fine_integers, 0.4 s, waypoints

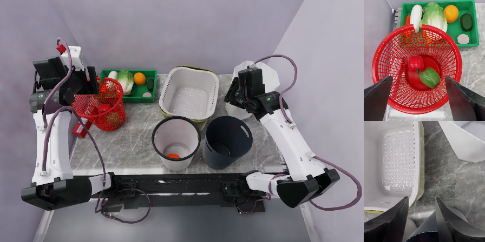R 328 -225 304, 78 -4 -63, -24 -94 -25, 41. L 351 372 365, 88 9 -46, 4 -99 -11, 80. Camera -124 6 864, 51 -2 -86, -1 -100 2
32790,-22519,30370,-26795,5067,-12961,4124,35100,37228,36473,-25923,270,-15645,7952

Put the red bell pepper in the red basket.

32785,-22511,30378,-26769,5058,-12972,4206,36483,36968,35905,-25771,-108,-15989,8022
